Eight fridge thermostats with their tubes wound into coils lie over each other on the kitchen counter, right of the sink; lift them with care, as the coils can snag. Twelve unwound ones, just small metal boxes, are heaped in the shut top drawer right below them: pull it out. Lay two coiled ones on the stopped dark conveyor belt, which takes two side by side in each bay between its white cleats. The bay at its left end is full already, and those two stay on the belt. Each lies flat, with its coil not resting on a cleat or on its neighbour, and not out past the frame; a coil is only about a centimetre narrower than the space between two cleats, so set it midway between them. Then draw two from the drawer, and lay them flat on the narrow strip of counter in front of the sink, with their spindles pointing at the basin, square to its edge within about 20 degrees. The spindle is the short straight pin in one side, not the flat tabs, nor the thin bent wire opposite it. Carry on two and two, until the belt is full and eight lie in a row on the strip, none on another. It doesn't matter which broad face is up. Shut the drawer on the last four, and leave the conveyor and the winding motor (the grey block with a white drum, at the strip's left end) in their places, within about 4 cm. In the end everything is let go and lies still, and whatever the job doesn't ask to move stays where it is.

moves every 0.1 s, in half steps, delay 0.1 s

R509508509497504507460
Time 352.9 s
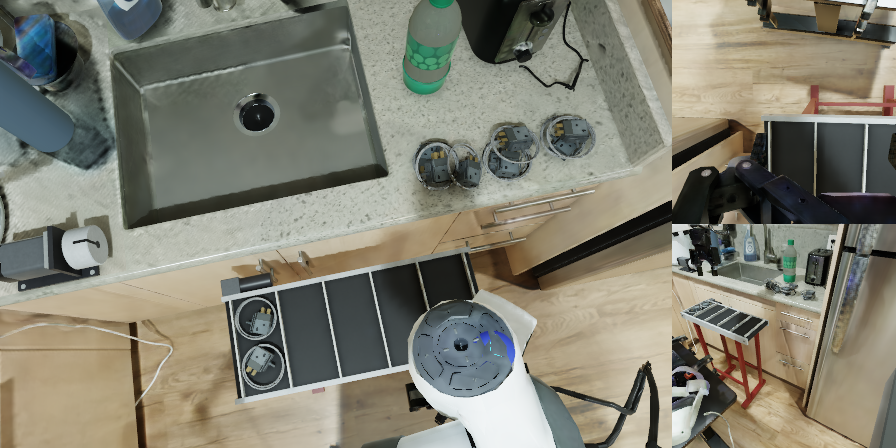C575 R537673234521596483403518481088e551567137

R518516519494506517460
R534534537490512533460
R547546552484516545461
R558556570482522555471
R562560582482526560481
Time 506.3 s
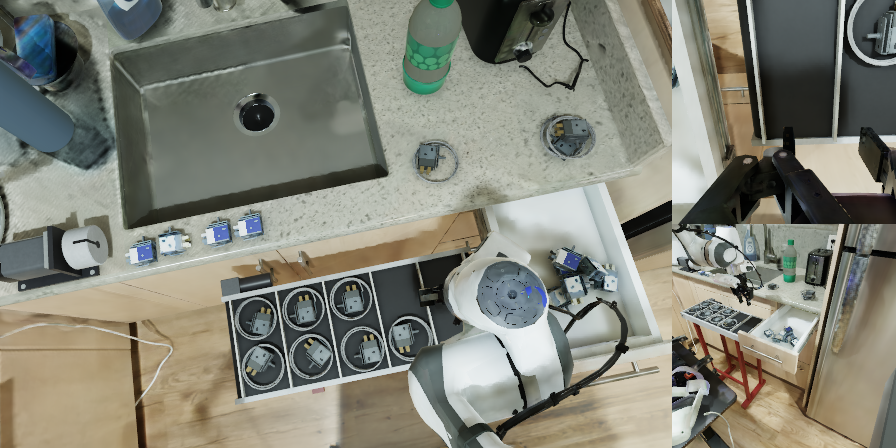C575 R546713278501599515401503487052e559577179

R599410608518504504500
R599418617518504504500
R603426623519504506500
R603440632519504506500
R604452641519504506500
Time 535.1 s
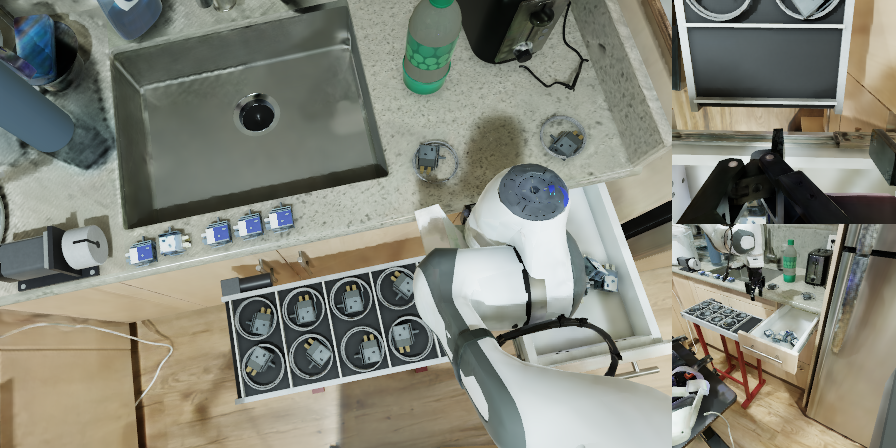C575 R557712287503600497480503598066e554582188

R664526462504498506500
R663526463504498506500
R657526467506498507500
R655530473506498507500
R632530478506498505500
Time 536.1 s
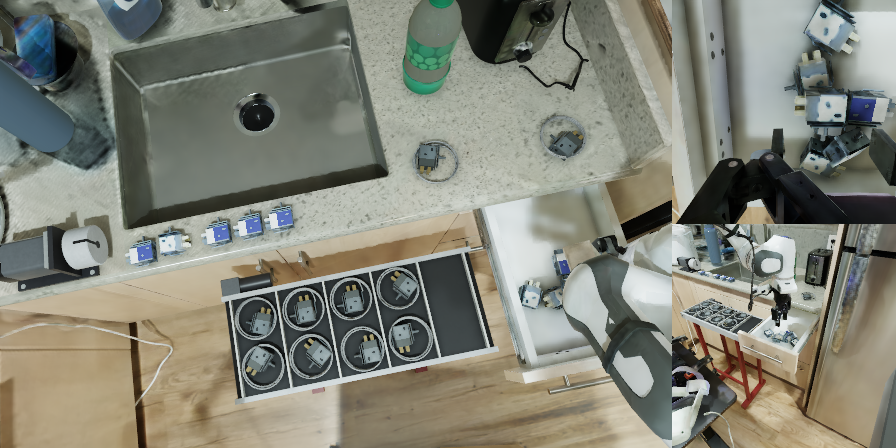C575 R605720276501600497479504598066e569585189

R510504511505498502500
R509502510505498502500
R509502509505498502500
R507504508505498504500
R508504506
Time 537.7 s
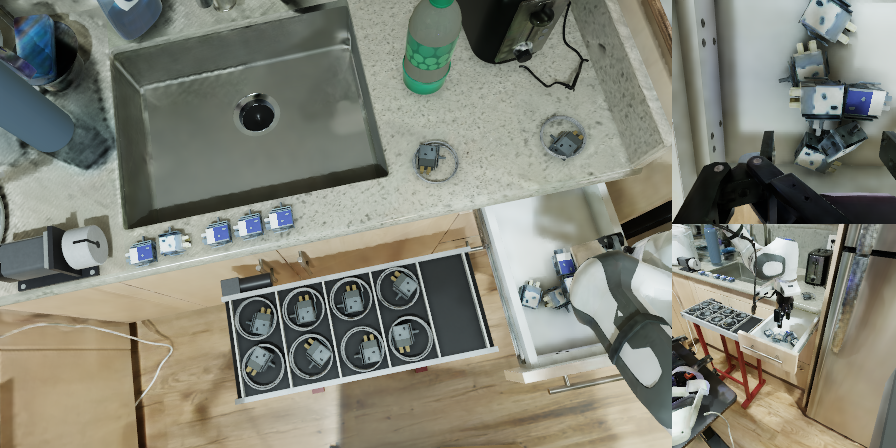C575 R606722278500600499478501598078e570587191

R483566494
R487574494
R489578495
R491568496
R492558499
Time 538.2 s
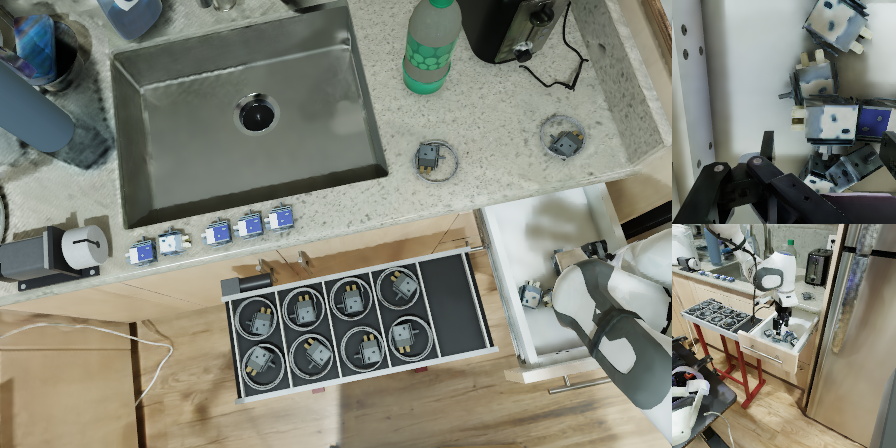C575 R605734277500600499478501598078e571591196

R493536501
R494520504
R495508506
R495500506
R494498504
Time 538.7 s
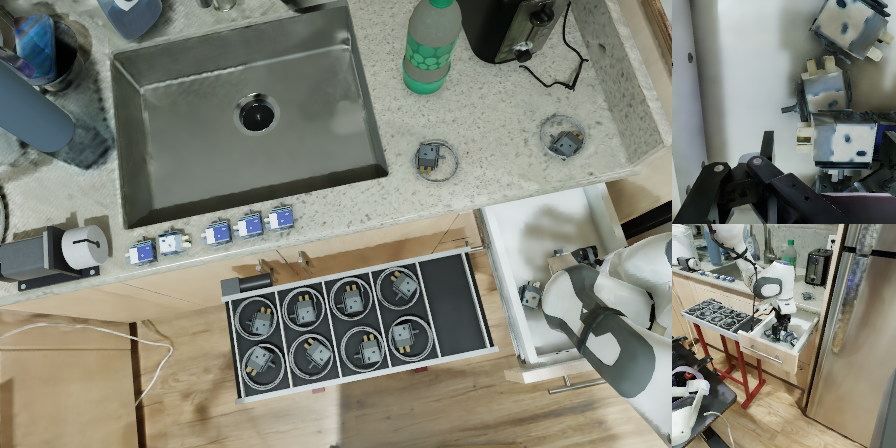C575 R605740277500600499479501598078e571595199

R494500504
R493500501
R495500502
hold
hold
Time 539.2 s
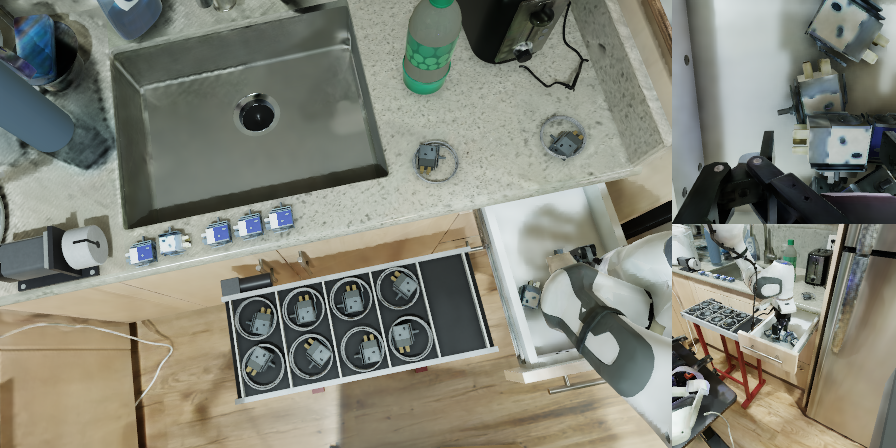C575 R604740277500600499478501598078e571595199

hold
hold
hold
hold
hold
R500498500500500500460
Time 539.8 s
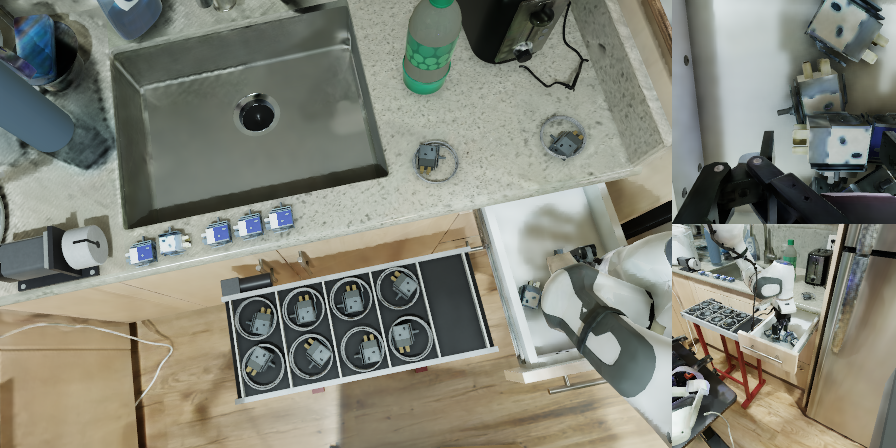C575 R604740277500600499479501598078e572595199

R500498500500500500460
R500498500500500500460
R500500500500500500460
R498500499500500500460
R499500497500500500460
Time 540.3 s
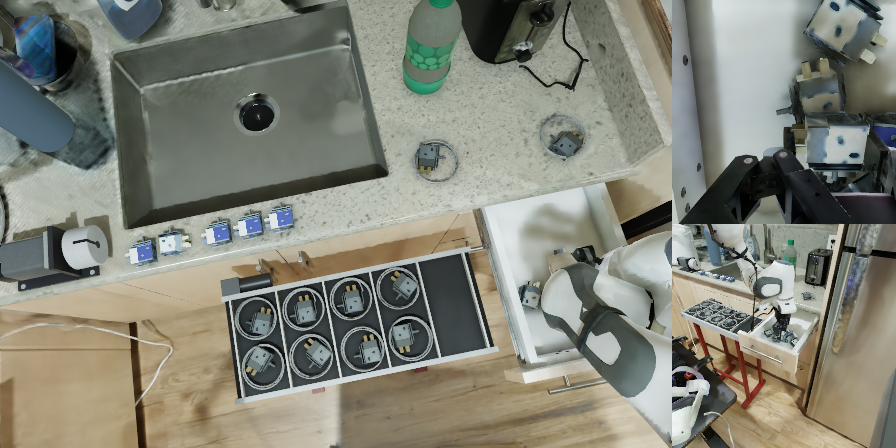C575 R604740278500600499479501598051e572595199

R499482497500500500460
R501464498500500500460
R499434497
R497406497
R471394496498490499490
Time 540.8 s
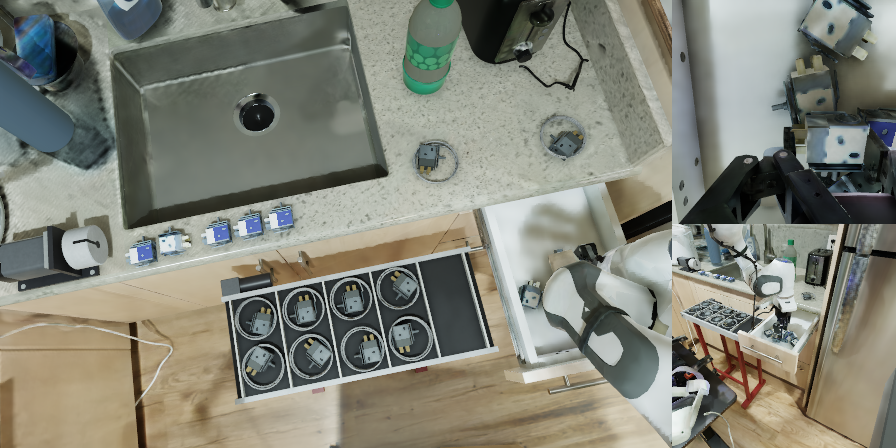C575 R604737279500600500479500598051e571593198

R445394495496480498490
R397406500496462498490
R359418501495448498490
R337426502495440498490
R334430503495436496490
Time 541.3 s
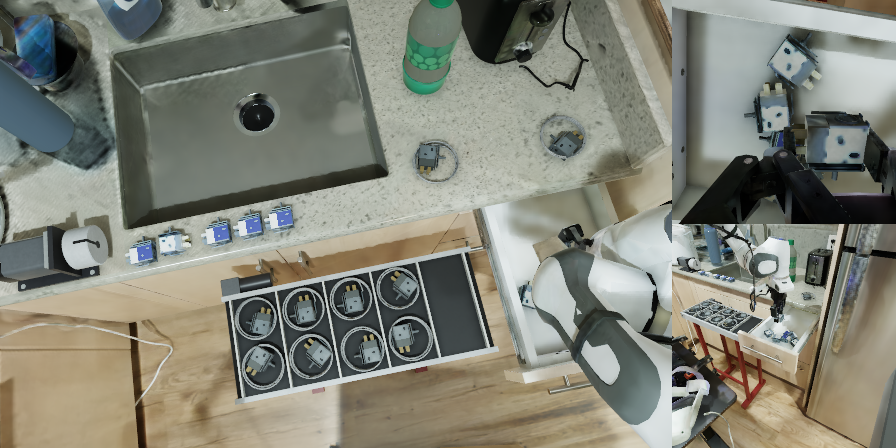C575 R586720285498600502460498591051e565585191

R339430502495434496490
R345430503496434494490
R351430505496434494490
R353430511496434494490
R354430518497434492490
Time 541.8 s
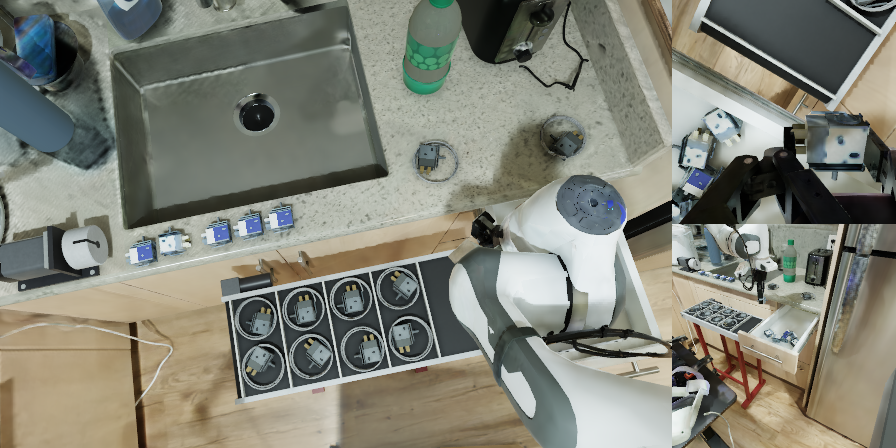C575 R552709289497600502427497569051e556581187

R355432521497434492490
R353432524497434492490
R354434527497434492490
R355444536499434493490
R352458546499434493490
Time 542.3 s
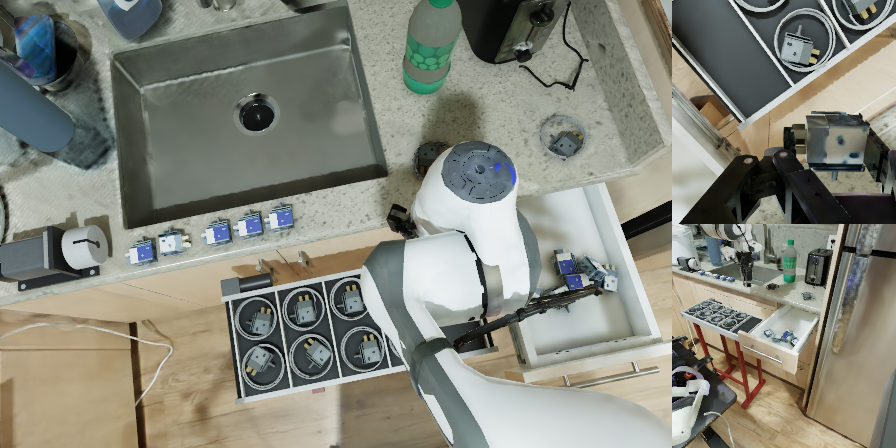C575 R524697293497600501408497538051e550581187

R354488562500432491490
R355510575498432490490
R364532584498436490490
R373544588497440492490
R402558577499454493490
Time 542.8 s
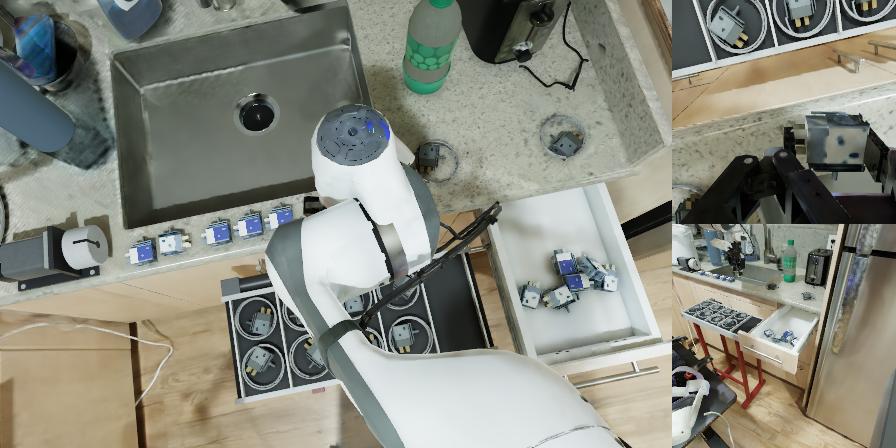C575 R492694302497600501400497495051e542591196

R426566563499464493490
R454570543500478491490
R473566527500486491490
R482554516500490491490
R486542511501492492490
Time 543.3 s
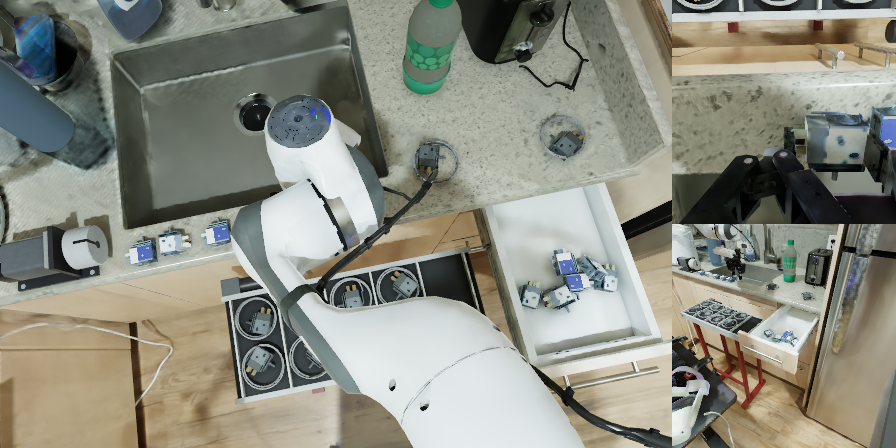C575 R482706308497600500402497483051e536603206

R491524511503494493490
R495510511503494493490
R499502513505494494490
R499500513505494494490
R500500511503494493490
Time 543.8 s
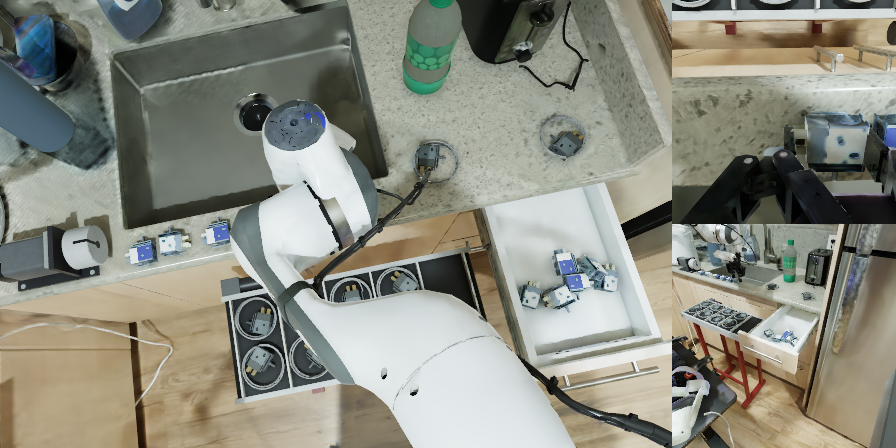C575 R480710309497600499402497482051e535607208

R500502509503494493490
R499504506503496493490
R503504503502498495490
R504502502
R505500502
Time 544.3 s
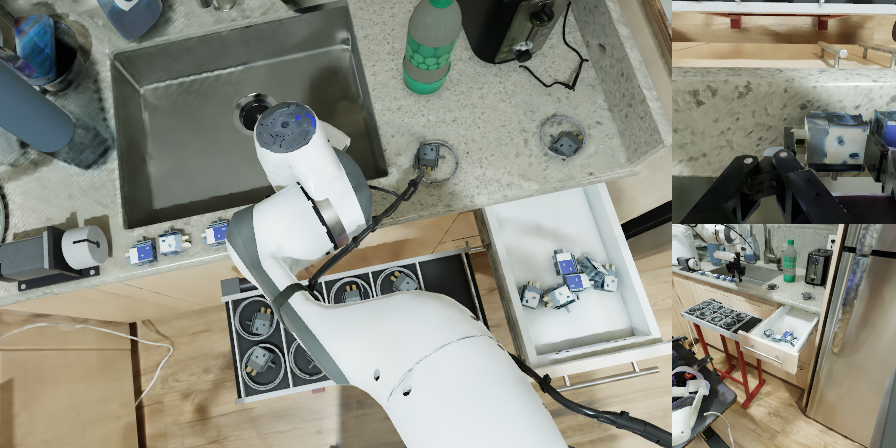C575 R480710310500600501402500479051e534607208

R504498500
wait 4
R501502494
R501506492498500499490
R501508492
R502510490
R501510492
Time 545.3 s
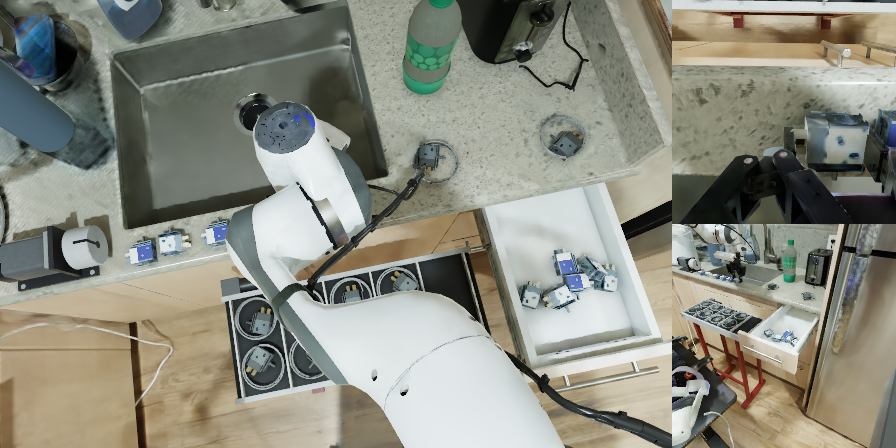C575 R480711310500600501402500479051e533607208

R501508492
R501504492498502499514
R502502495498502499509
R502502495498502499509
R502502495
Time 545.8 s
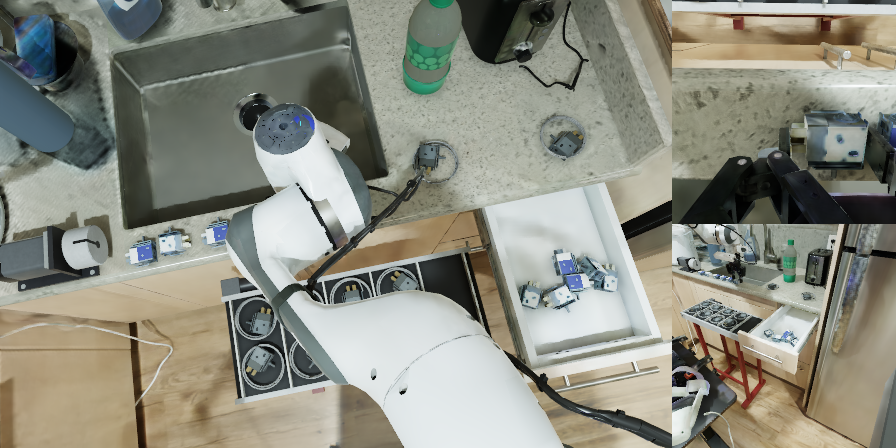C575 R480711310500600500402500479059e533608208

R502480495
R502458496
R519430502500504500500
R535408505500508500500
R579422515503520499492
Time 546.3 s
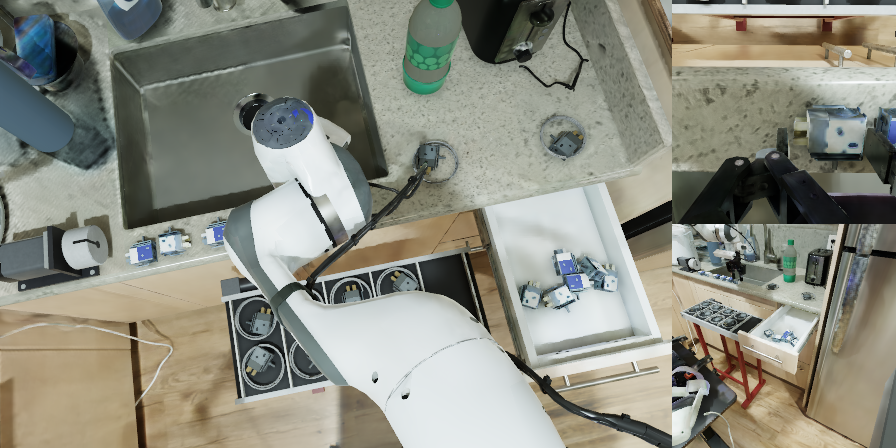C575 R482705310502600501402502481060e535606207

R618444524503528499492
R651468530503536499494
R665486528503540499500
R668492527504542500500
R661490526505542502500
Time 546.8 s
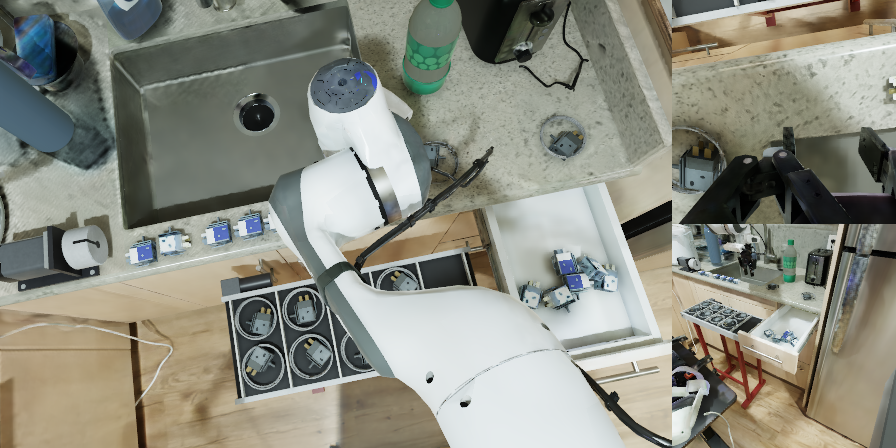C575 R506698318507600503400507500052e541602206

R656488528509542504500
R653486529511544505500
R653488531511544505500
R650488532511544505500
R650488537513542506500
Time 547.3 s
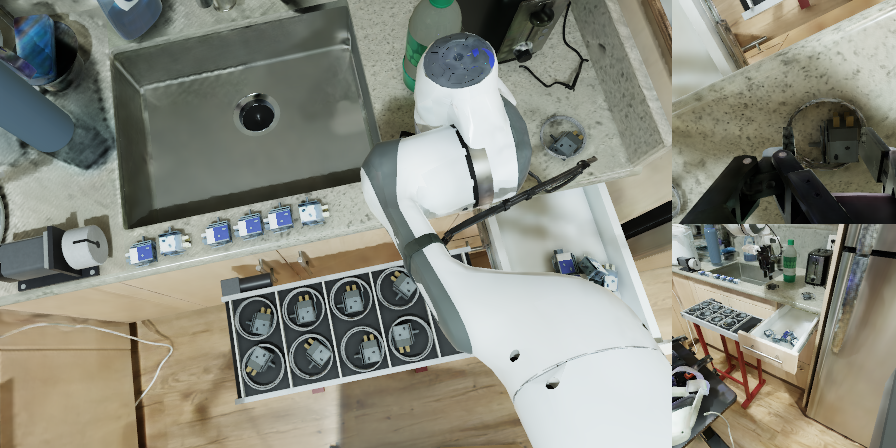C575 R542695326512599506405510530052e550600206

R650488541513542506500
R650488547514542508500
R649492554514542508500
R645498558516540509500
R641504561516540507500
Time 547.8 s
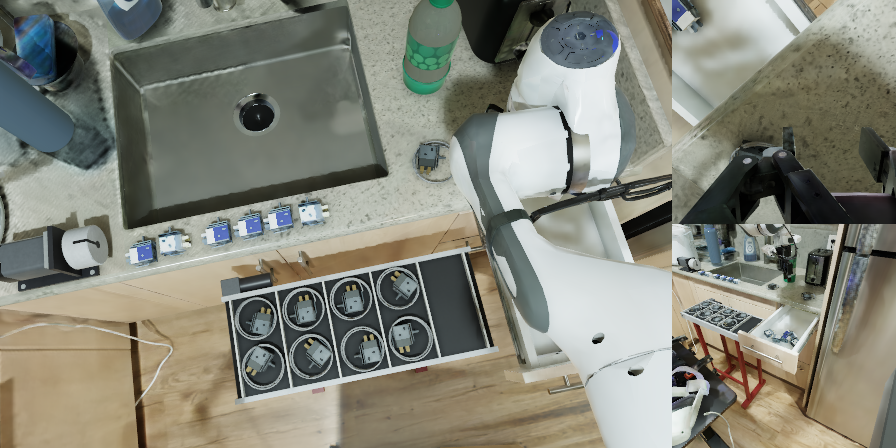C575 R574691332516598510417508555052e558603208

R621508557514534508500
R603508553512530508500
R570510544510522507500
R547510536507516508500
R522510525505510509500
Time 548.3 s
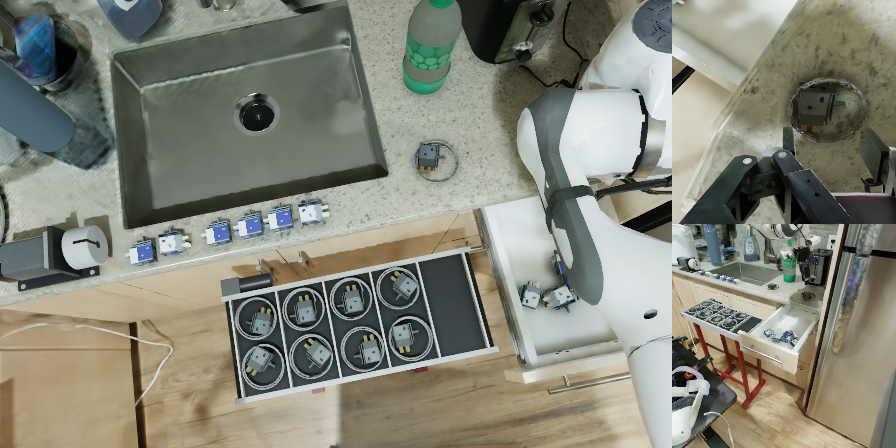C575 R595691339518597513428504569052e564610211

R507508518503506508500
R501508512501502507500
R500508509501502507500
R499508506500502509500
R499508506500502509500
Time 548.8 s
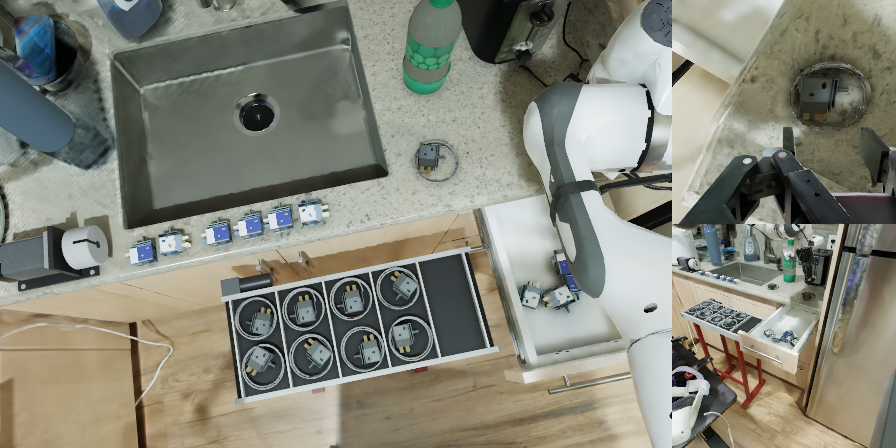C575 R595691340518597514429503570052e565612213

R502508505501500507500
R502506505
R501504503
hold
hold
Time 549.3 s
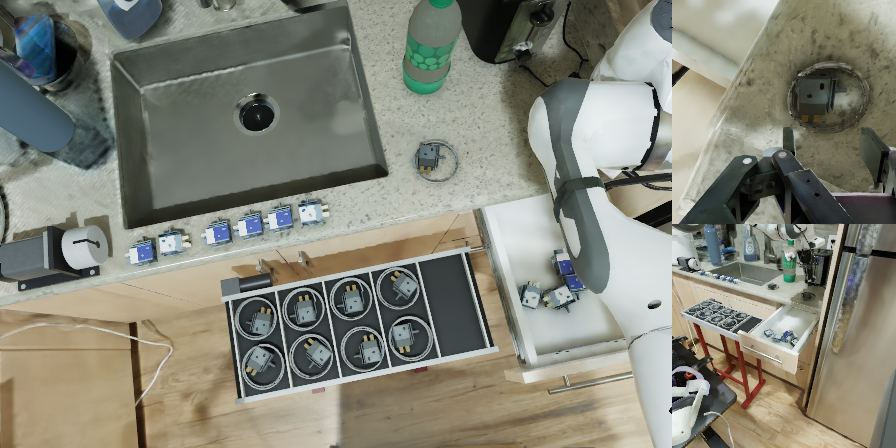C575 R596692341515598514430501571052e566614213

R496498500
hold
hold
hold
hold
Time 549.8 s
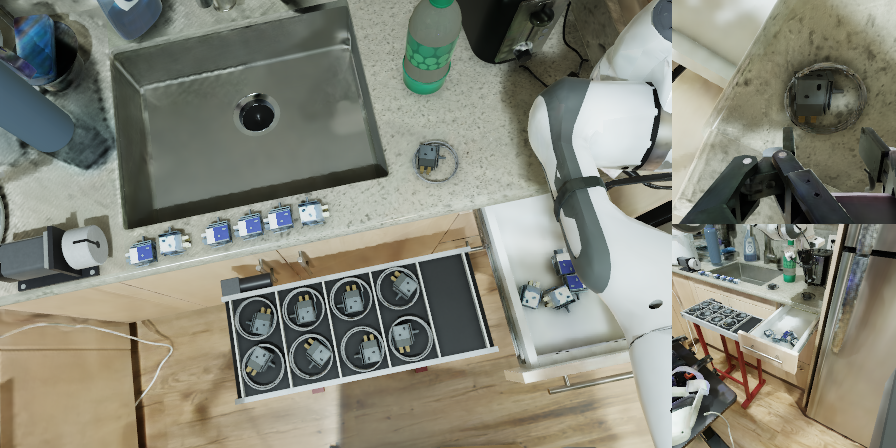C575 R595692341514598514429500571052e566614213

hold
R497502497500502500506
R494506493500502500506
R495518491
R495532491500504500500
R500548496
R502560501
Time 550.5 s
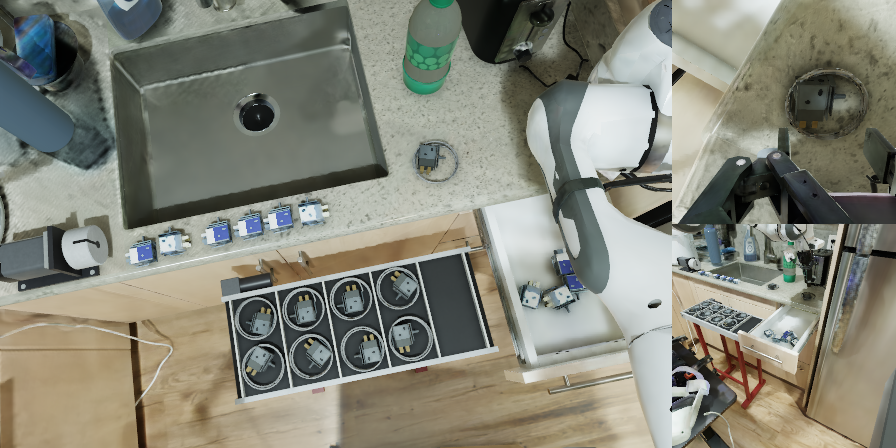C575 R595695340514598513429501570058e566615214

R506570507
R509574509503506499500
R510566511503506499500
R510556513503506497500
R508536512503506497500
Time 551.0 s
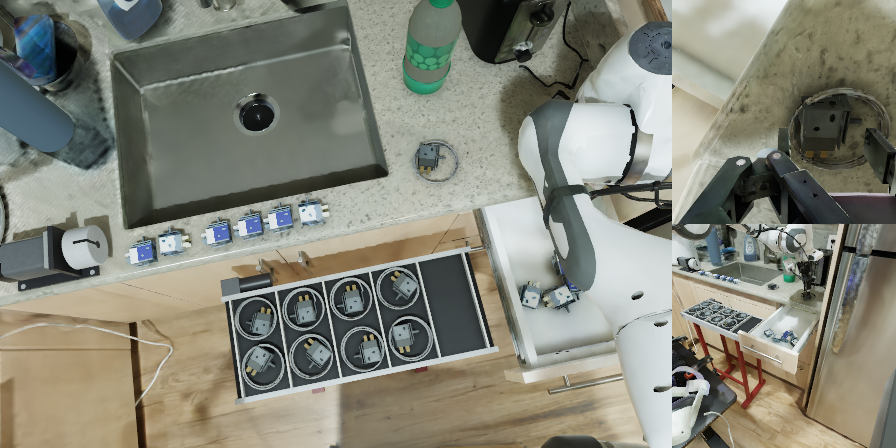C575 R596707340514598513429501571058e566619215

R507522514503504497500
R505508513503504497500
R506502511503504497500
R506502511503504497500
R505502509503504497500
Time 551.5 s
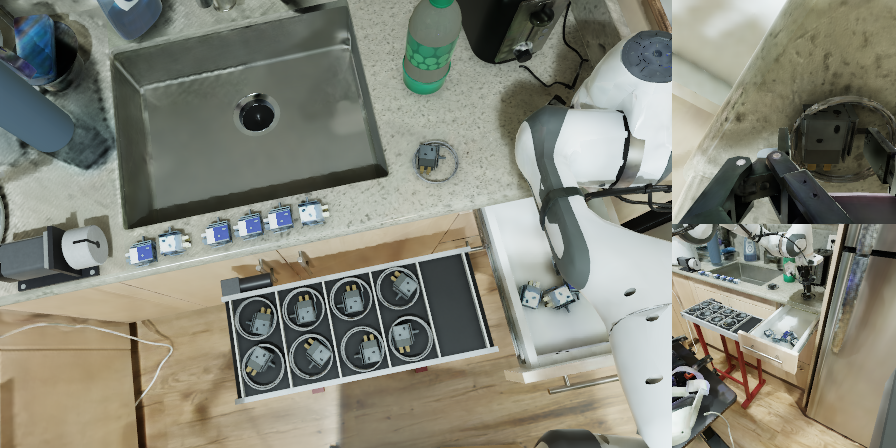C575 R596709341514598513429501571058e567621216

R505504509503504497500
R505504509
R504504506
R505502504
hold
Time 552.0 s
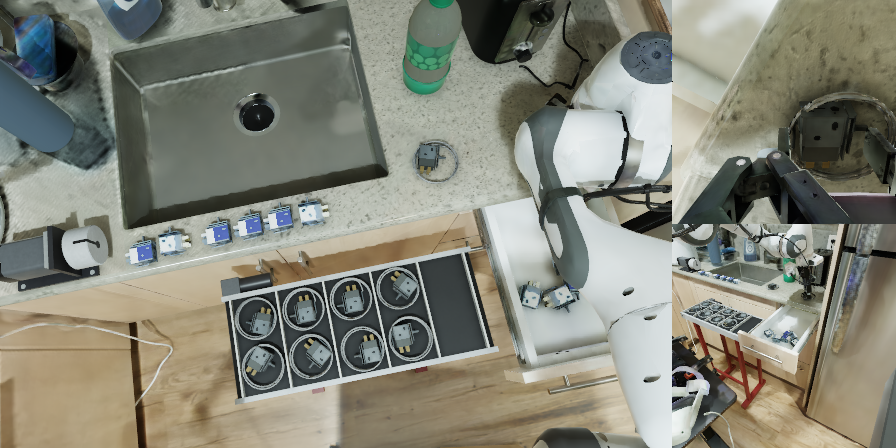C575 R597710342514598514430500572058e567622216

hold
hold
hold
hold
hold
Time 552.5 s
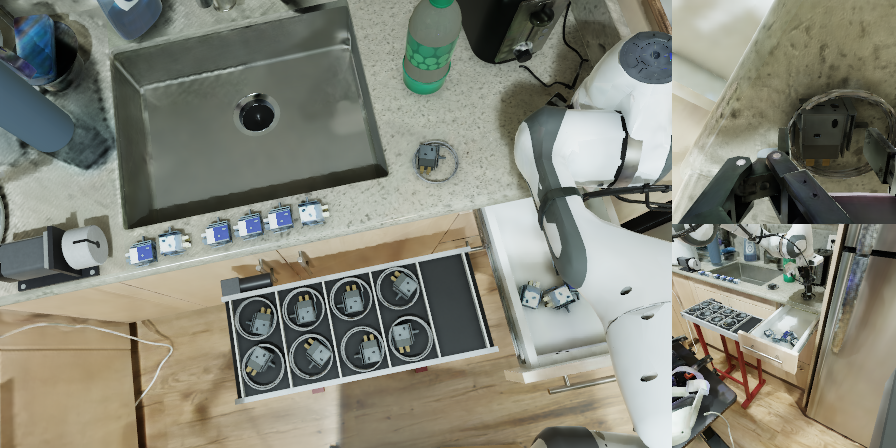C575 R597710342515598514431500572058e567622216

hold
hold
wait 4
R499500497499500502460
R499500497499500502460
R499500497499500502460
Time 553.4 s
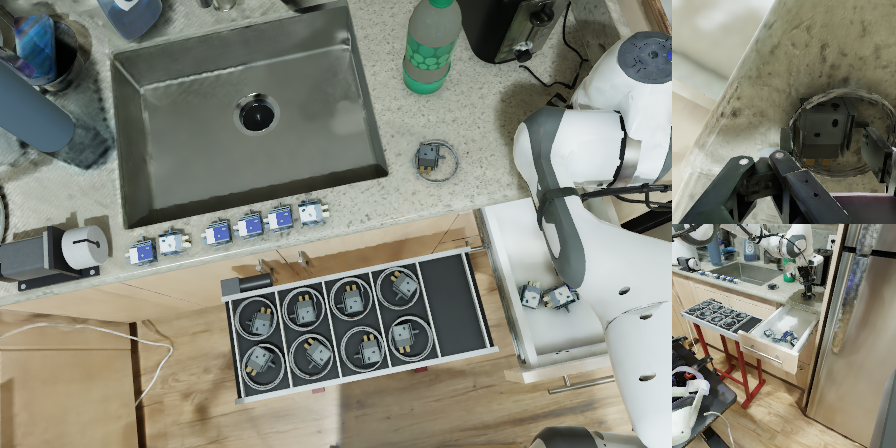C575 R597710342515598514430501572045e566622216

R499500497499500502460
R499500497499500502465
R499500497499500502465
R499484497499500502465
R499470497
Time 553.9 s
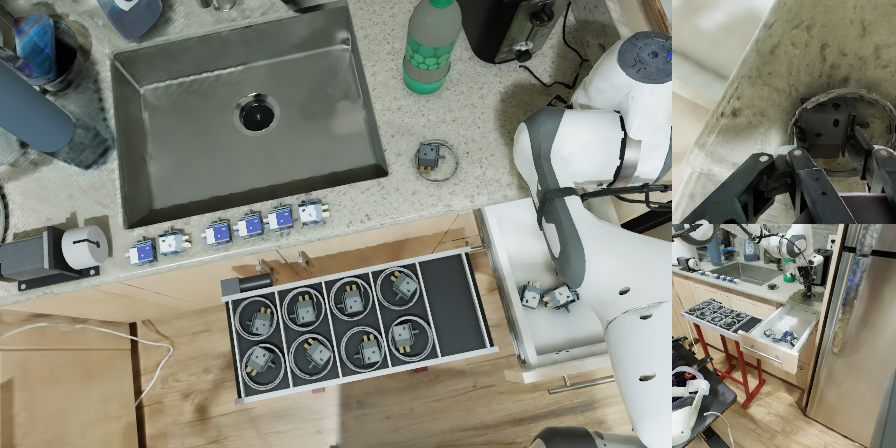C575 R597709342516598514430501572035e566621216

R497452492
R497434488
R487422461497496501490
R478416436497490501490
R459424390495476502490
R441434353495462502490
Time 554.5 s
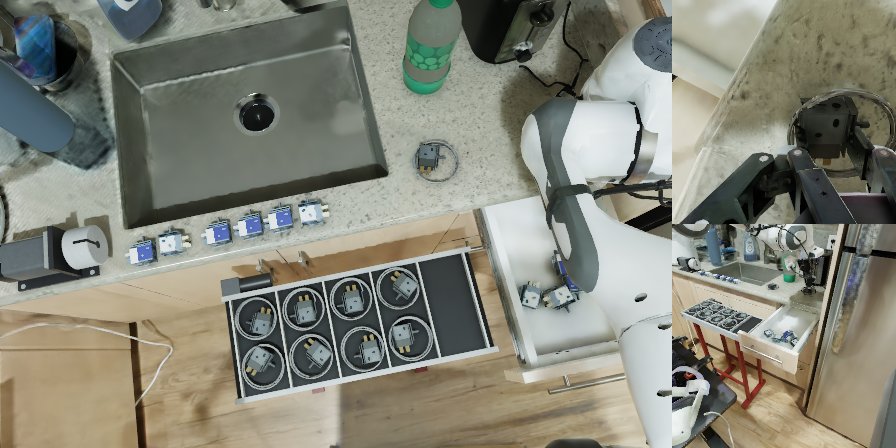C575 R596699339515598515429500570035e566612211

R426448322497452503490
R419460299497446503490
R412494281495442502490
R408528270493440501490
R407566281496440500490
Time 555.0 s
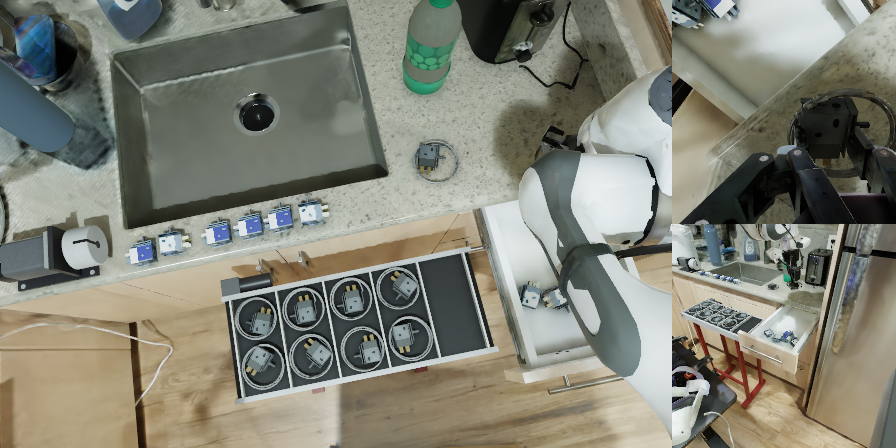C575 R583693315509598517411500546035e563588194

R410580304500442500490
R414588326504444500490
R418590341506446501490
R419590352507446499490
R421588357507448499490
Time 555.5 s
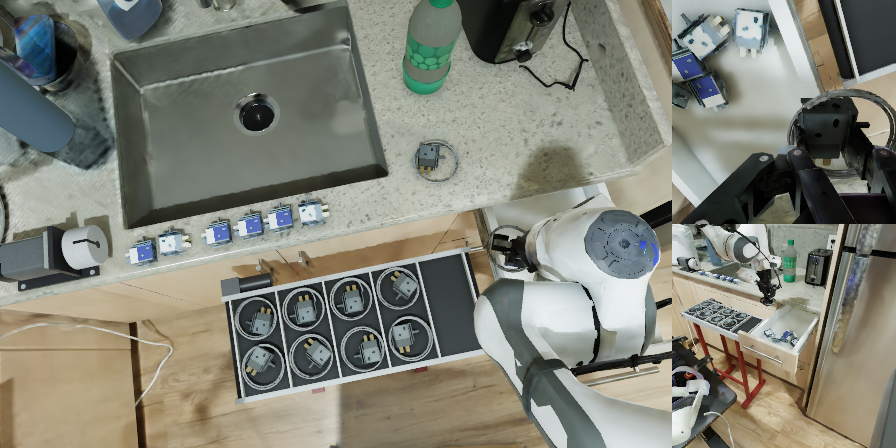C575 R566713286503598518401500513035e561579183

R426584366509450500490
R432578373510450498490
R449572398508460497490
R464572425508468497490
R479568458507480499490
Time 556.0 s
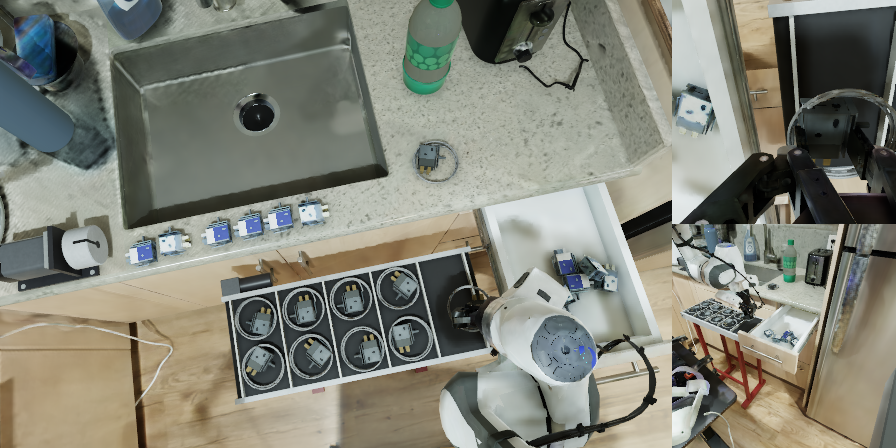C575 R553730264497598521401500486035e560580184

R493566482505486498490
R500554496505492498490
R504544502505494498490
R503524508505494498490
R504510511505496498490
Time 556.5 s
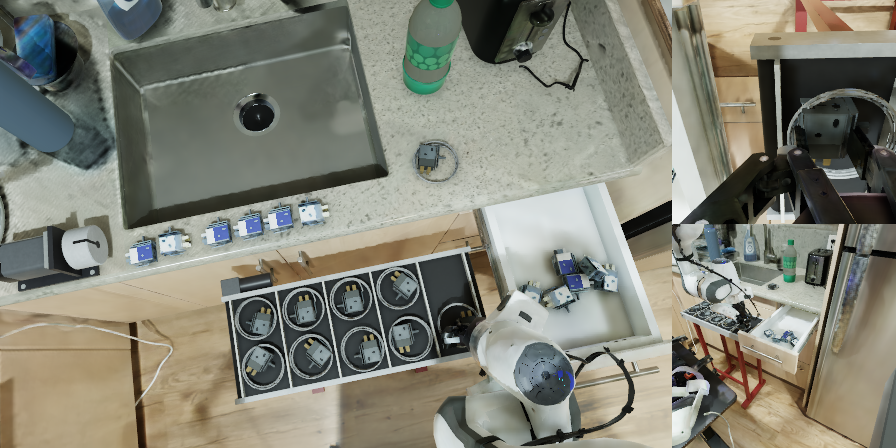C575 R552741260496598521402500483035e560585191

R506498511505496498490
R506494511505496498490
R505492509503496497490
R506492507503496497490
R504494506
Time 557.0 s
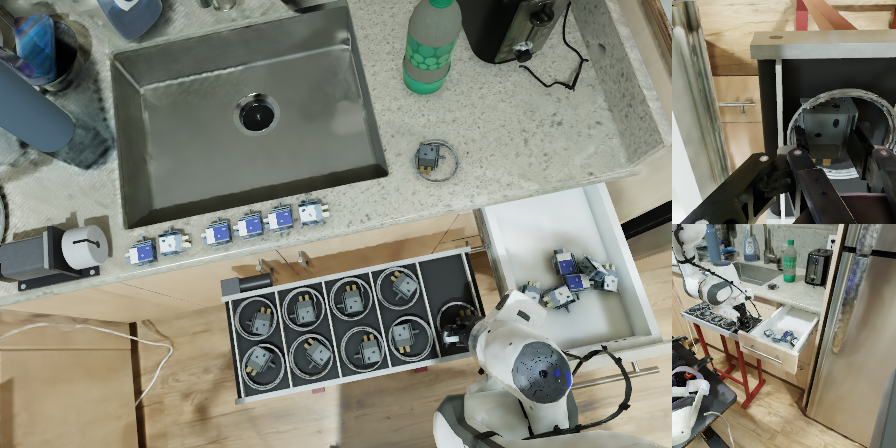C575 R552742262497598522402501482035e560586193

R501494503
R500496500
R501496498
R501496498
R501496498
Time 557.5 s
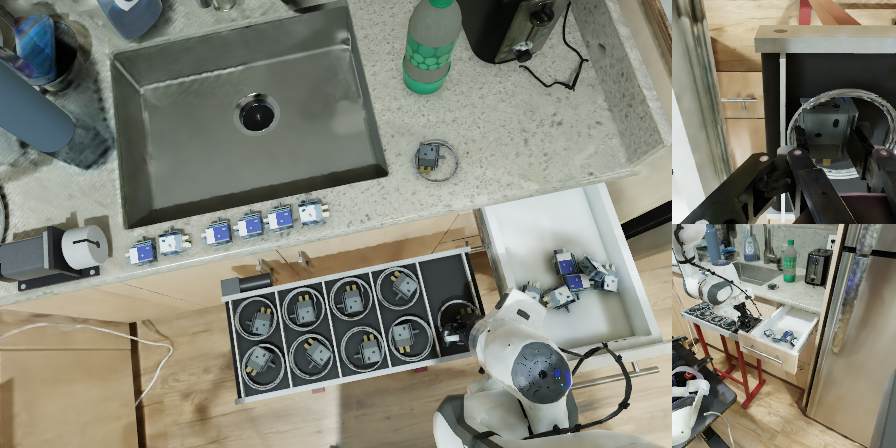C575 R552741262497597523402502481035e559586193

R501502494
R500506491
R499510487497500501490
R498516484
R497518481495500502490
R497520481
R498518486
